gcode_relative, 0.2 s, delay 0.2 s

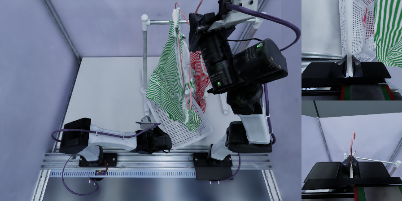R 210 -98 704, 90 25 35, 26 -97 3, 4. L 110 -53 103, 67 -32 -67, 31 -70 64, 14. Camera -175 3 951, 51 2 -86, 0 -100 -2

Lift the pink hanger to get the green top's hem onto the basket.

T1 G91 G1 X0.0 Y0.1 Z-0.4 A0.0 B0.0 C0.0 S0.0
T2 G91 G1 X-0.2 Y0.5 Z0.2 A0.1 B0.0 C0.0 S0.0
